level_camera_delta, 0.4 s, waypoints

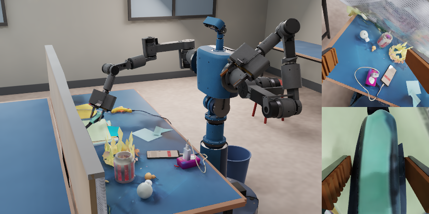R -370 754 1887, -36 85 -38, -93 -27 27, 45. L 270 381 1362, -75 60 -28, -59 -41 70, 68. Camera 828, 0 34 94, 100 0 0

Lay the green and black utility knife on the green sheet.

R494500501500499501495 L500500500
